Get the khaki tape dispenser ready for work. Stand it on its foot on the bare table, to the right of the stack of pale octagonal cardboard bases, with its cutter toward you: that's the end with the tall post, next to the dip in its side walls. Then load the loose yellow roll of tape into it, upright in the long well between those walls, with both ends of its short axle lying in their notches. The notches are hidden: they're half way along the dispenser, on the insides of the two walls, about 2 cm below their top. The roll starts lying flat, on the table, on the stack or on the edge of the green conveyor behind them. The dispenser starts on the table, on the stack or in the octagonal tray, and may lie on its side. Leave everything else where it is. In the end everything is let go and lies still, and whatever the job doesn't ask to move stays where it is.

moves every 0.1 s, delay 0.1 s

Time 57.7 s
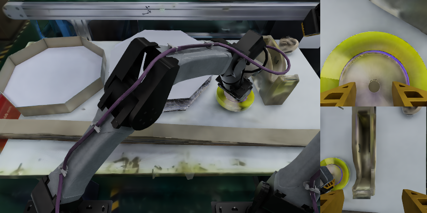C553 R603576370498589546600500504058 L565629365542585531561499421034

L501505502
L500505502
L500505501
L500504501
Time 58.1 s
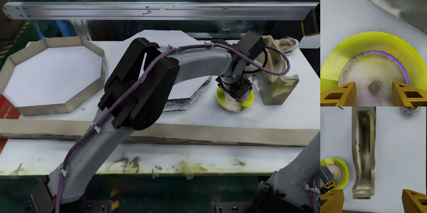C553 R603576370498589546600500504058 L566629365542585532561499421033

L499503500
L498503499
L497503499
L496503498
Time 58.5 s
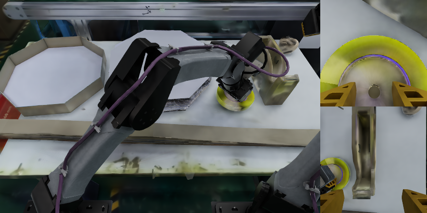C553 R603576370498589546600500504058 L566629366544584533561499421033

L496503498
L496503498
L496503498499499502466
L496503498499500502466
L496503498499500502487
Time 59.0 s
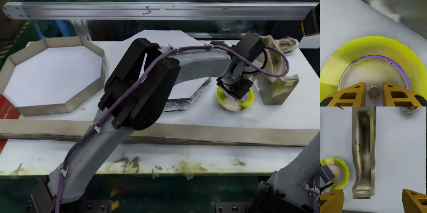C553 R603576370498589546600500504058 L567629366544584533561499421011

L496503498499499502489
L496503498499499502489
L496503498499500502489
L496503498
L496503498
L496503498
L496503498
L496503498
L496503498
L496503498
L496503498
L493501496497500504490
L490499493496499506490
L491492493495500505490
L493483493495500503490
L491469495496499501490
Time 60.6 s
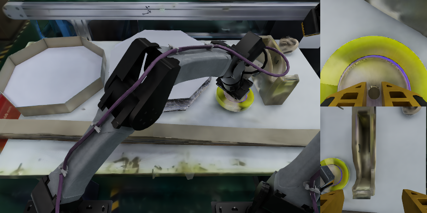C553 R603576370498589546600500504058 L566629365542585532561499421011

L491455499497498497490
L493453501498498496490
L498438504500498491490
L502424508502498486490
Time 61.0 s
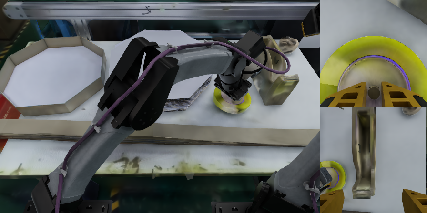C553 R603576370498589546600500504058 L563629363538588528561498421011

L504426510504498485490
L506427513506499484490
L509430514507499485490
L510427515508499483490
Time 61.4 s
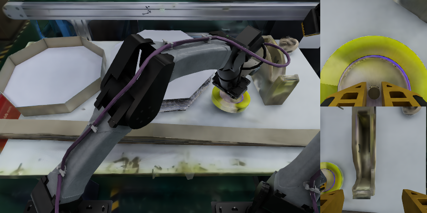C553 R603576370498589546600500504058 L561626362538589525562495422011

L506417518508497479490
L506418518508497479490
L506421517509498481490
L504417520510497478490
